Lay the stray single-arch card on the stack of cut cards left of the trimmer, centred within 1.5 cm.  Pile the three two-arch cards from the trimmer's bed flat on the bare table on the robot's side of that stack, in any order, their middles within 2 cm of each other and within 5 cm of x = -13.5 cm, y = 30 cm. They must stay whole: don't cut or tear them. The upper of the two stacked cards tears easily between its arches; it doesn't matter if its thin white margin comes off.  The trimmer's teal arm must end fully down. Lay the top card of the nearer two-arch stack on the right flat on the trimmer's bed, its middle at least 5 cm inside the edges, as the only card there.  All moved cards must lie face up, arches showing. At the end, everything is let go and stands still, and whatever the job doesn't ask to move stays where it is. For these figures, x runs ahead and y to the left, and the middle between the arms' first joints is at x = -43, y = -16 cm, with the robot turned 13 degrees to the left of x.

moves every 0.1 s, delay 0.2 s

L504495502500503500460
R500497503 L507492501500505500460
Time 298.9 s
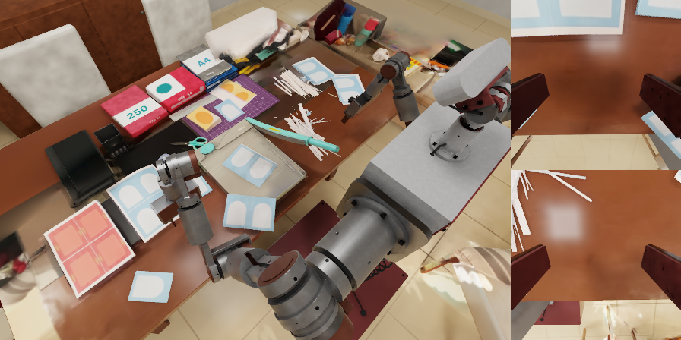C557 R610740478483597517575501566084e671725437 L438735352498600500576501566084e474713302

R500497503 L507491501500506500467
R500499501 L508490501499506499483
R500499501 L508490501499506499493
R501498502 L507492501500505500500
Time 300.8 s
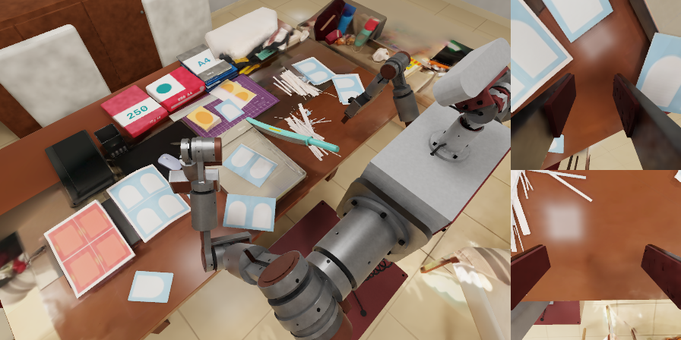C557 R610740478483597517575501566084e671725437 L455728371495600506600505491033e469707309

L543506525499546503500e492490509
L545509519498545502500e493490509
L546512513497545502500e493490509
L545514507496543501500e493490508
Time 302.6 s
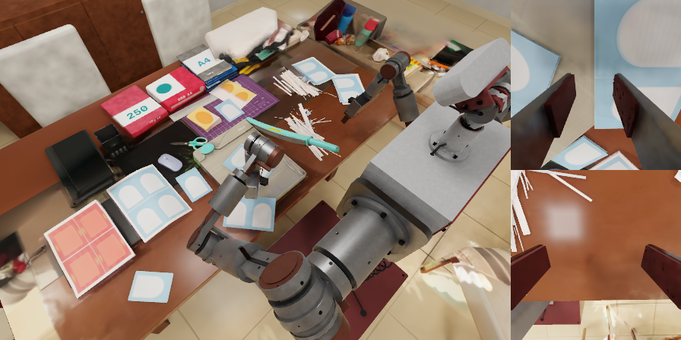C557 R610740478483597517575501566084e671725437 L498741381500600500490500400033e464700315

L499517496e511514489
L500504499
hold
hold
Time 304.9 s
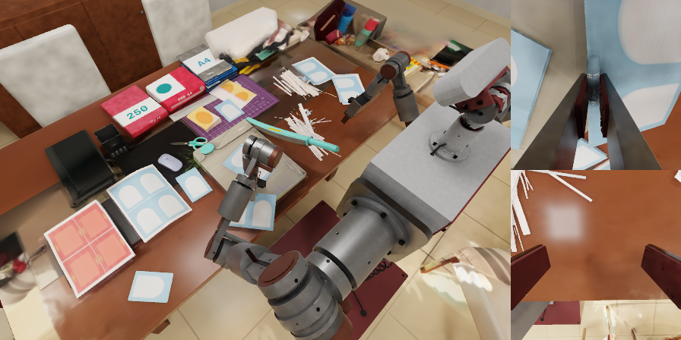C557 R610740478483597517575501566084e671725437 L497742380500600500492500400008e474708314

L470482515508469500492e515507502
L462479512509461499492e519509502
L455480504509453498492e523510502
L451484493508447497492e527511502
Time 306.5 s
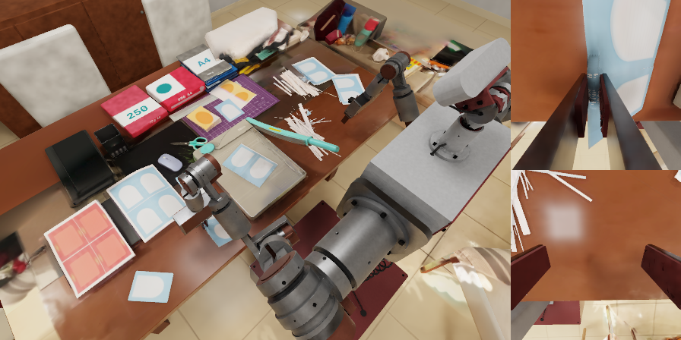C557 R610740478483597517575501566084e671725437 L456739345499600500574500567008e508719316

hold
hold
L494511495e502503495
L482538481e509509484
L475557467e514513475
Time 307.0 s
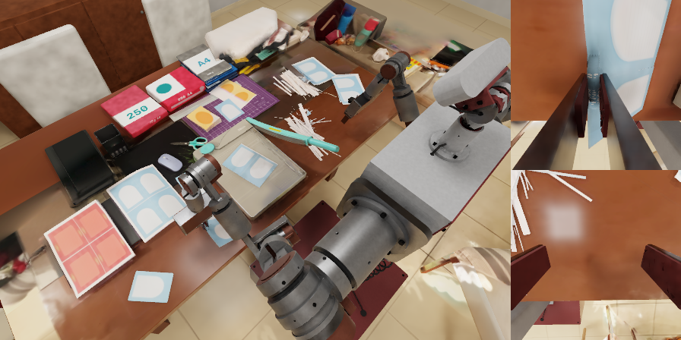C557 R610740478483597517575501566084e671725437 L455741344499600501574500568008e510720314

L481547469e511510480
L493520486e504504492
L499504497
hold
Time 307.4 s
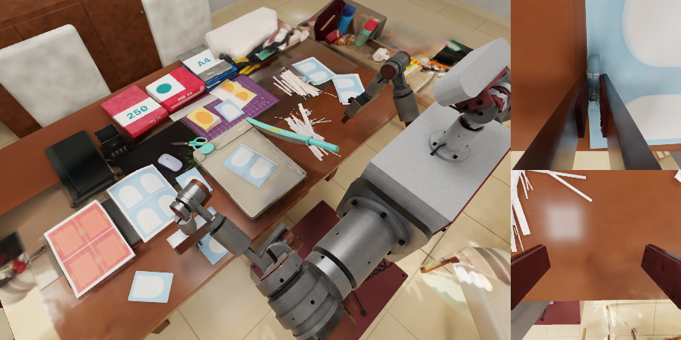C557 R610740478483597517575501566084e671725437 L448759332500600500573501568008e514723308

hold
hold
L500500501500500500525
L500500500500500500525
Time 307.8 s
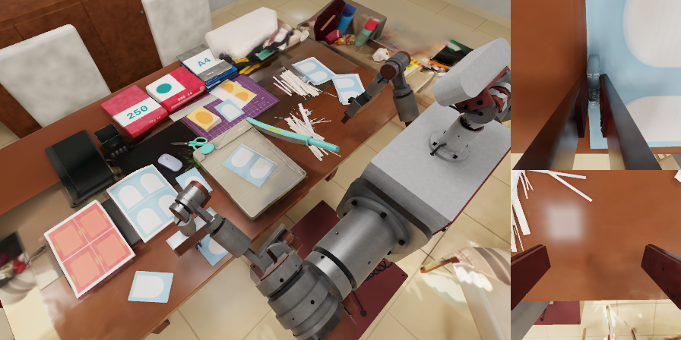C557 R610740478483597517575501566084e671725437 L448759332500600500573500568008e514723307

L500500500500500500513
hold
hold
hold
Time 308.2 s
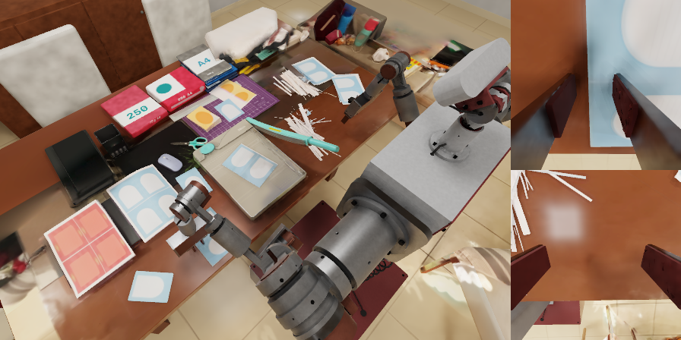C557 R610740478483597517575501566084e671725437 L448759332500600500573500568032e514723308

L500494500
L500488500
L500486501e486501494
L500486500e484502492
L499486499
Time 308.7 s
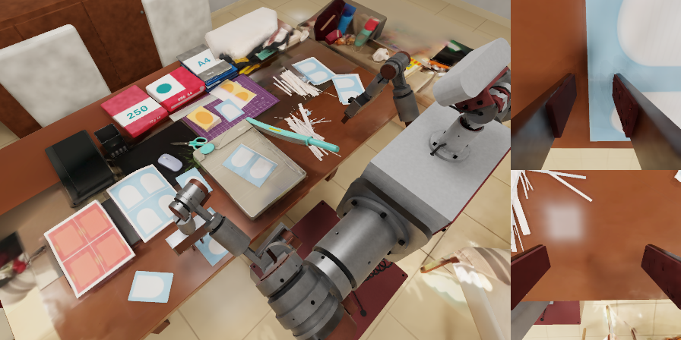C557 R610740478483597517575501566084e671725437 L448754333499600500574500568032e511723308

L499487500
L500493501
Le495501496
Le495501495
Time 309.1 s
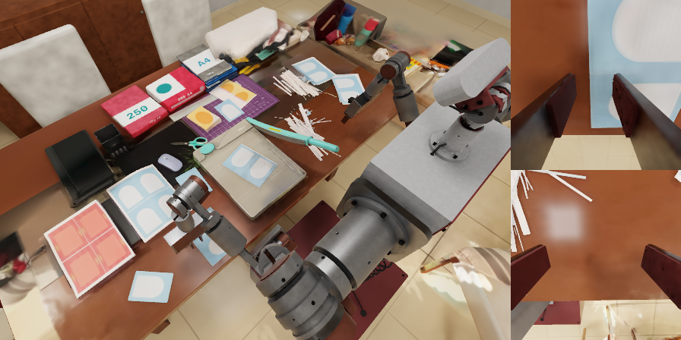C557 R610740478483597517575501566084e671725437 L448751333500600500574500568032e508723307

hold
hold
hold
R494500498499498500500e495500501
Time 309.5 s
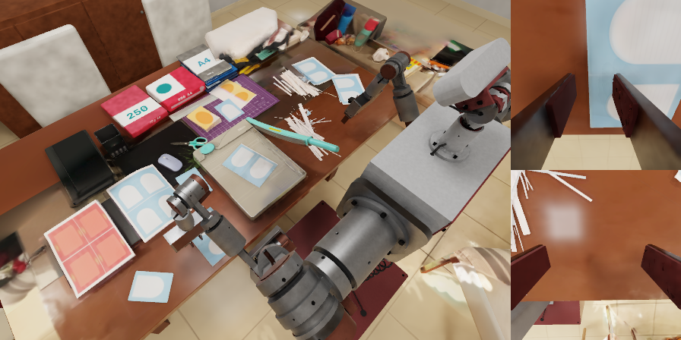C557 R610740478483597517575501566084e669724438 L448750334499600501574500568032e507723307

R480499494498492500500e482499503
R460496489496484500500e465497507
R442491482495476500500e448492510
R429483476495470501500e436486512
R421475469496465500500e427478512
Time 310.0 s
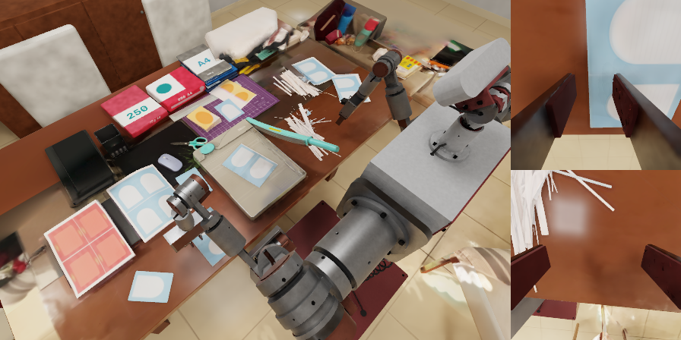C557 R596739474481598508558504581084e656722440 L448750334499600501574500568032e507723307

R419466464498461499500e422470511
R423458462500458498500e422461509
R429454458503457497500e425455505
R439452458505458496500e431451500
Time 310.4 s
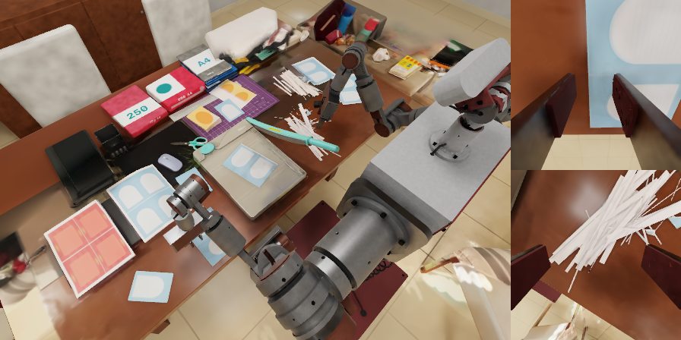C557 R563726459484598493504507600084e627711443 L448750334499600501574500568032e507723307

R451454460506461494500e439450496
R463458465507467494500e449453494
R474465472507473494500e462460493
R482474479506480495500e472469493
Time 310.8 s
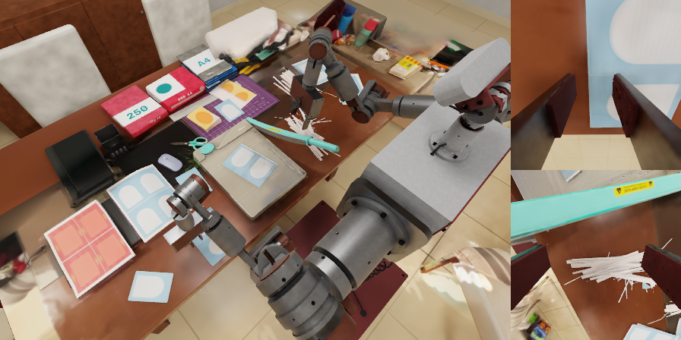C557 R542708443495600495449502586084e602692443 L448750334499600501574500568032e507723307

R490485488503489497500e485482495
R497494495501496499500e494493498
hold
hold
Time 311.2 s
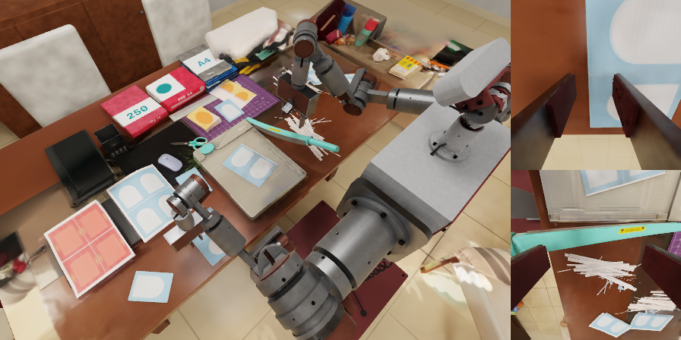C557 R537700437500600500433500574084e592683441 L448750334499600501574500568032e507723307

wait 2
R500513500e505509499
R501547498500501500500e518530494
R506582493e534552488
R515600485e546561482
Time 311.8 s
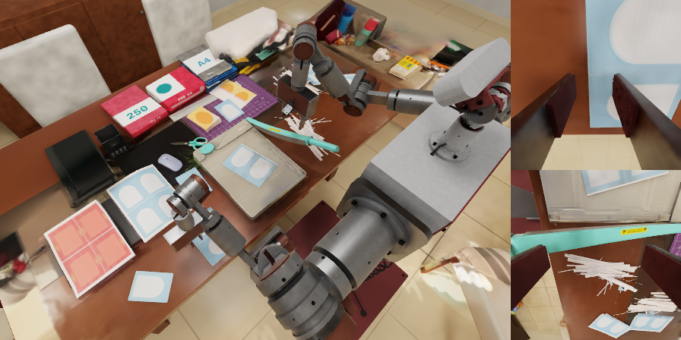C557 R537708436500600500433500574084e597689439 L448750334499600501574500568032e507723307

R520592479e546554479
R517561482e533535484
R508524492e513513493
R501505499
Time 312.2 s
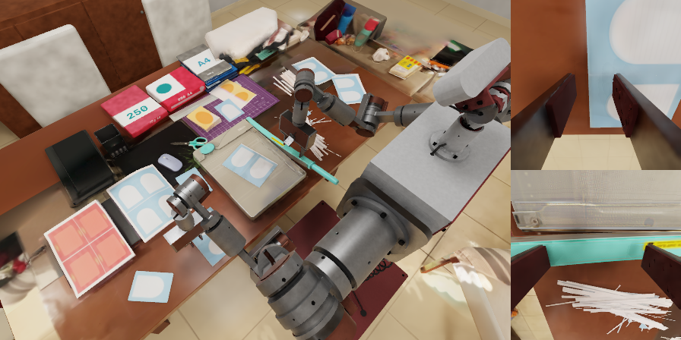C557 R544744428501600499432501574084e611707433 L448750334499600501574500568032e507723307

hold
hold
hold
R503502497500499500460
R506504493500499500460
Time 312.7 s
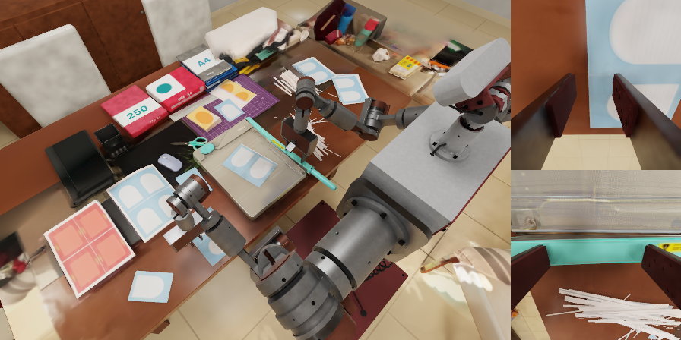C557 R544745428501600499432501574084e614710432 L448750334499600501574500568032e507723307

R508504491500500500467
R508504491500500500484
R505503495500500500493
R504503496
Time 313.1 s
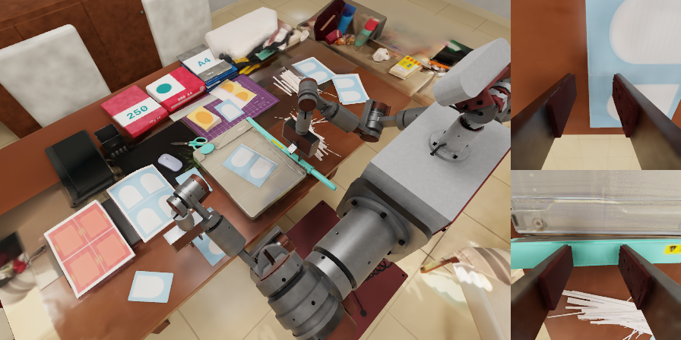C557 R546746425500600500432500573036e615711431 L448750334499600501574500568032e507723307

R505503495
R503503497e503500505
R501503500e502499507
R501503500
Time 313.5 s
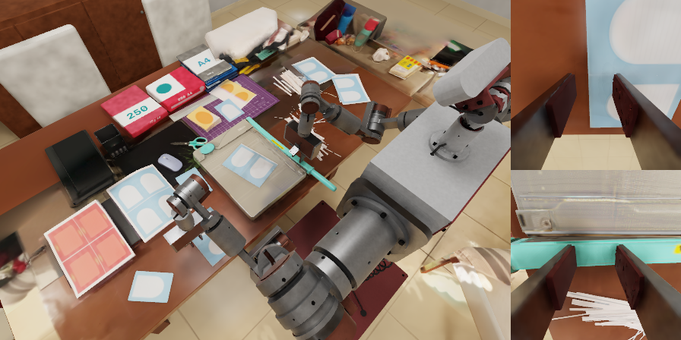C557 R547746424499600500432499574033e616712430 L448750334499600501574500568032e507723307

R503504500
R501495499
R502489502e496494508
R500485501e494492509
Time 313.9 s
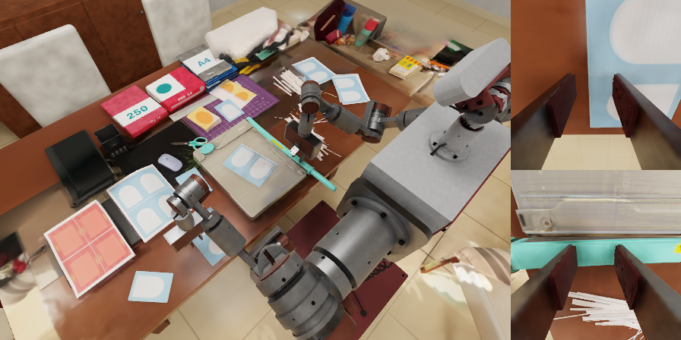C557 R548746424500600500433500574033e616712431 L448750334499600501574500568032e507723307

R499485501
R500486501
R500486500
R500490499
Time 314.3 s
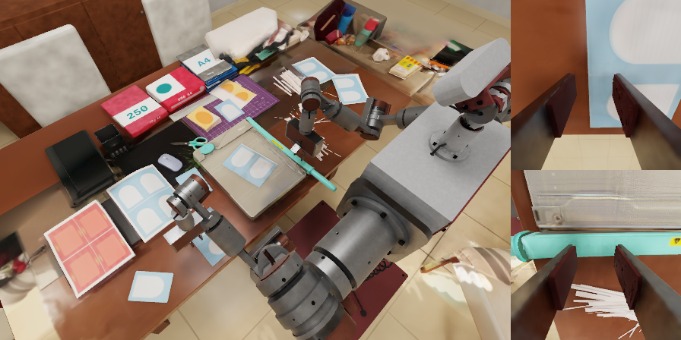C557 R548741425501600500433500574033e615710433 L448750334499600501574500568032e507723307

R500496500
Re500498505
hold
hold
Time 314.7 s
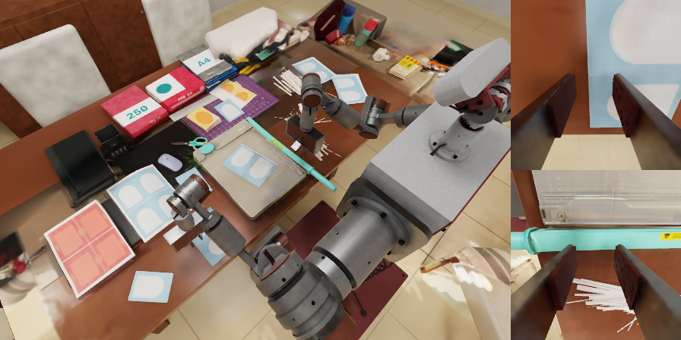C557 R548738424501600500433501574033e613709434 L448750334499600501574500568032e507723307

hold
hold
R500501506500503500500e501499503
R500504526500513500500e505498510
R502508553500525499500e510497519
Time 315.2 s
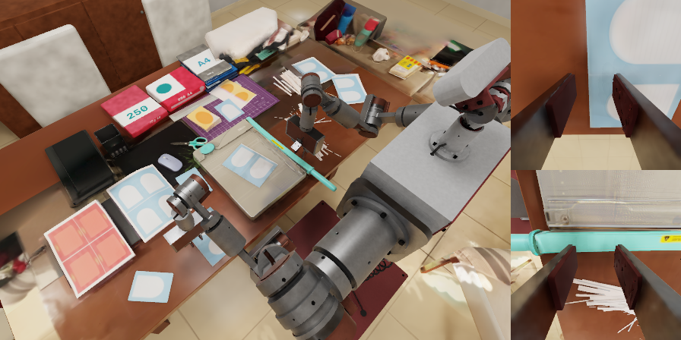C557 R548738424501600500433501574033e614708436 L448750334499600501574500568032e507723307

R507511577500535499500e515496526
R516513597500545500500e521495533
R529513612500551500500e526492537
R543513621500555499500e529489540
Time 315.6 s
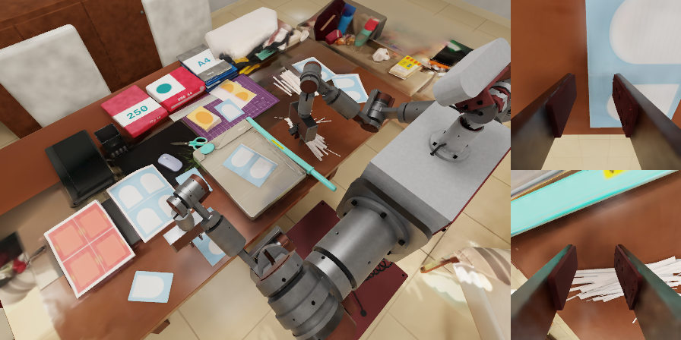C557 R551743455502600499479501598033e620707446 L448750334499600501574500568032e507723307

R556512619501555499500e531487539
R569509617501556500500e534486539
R577507606501554500500e535484536
R579505591501549500500e534484532
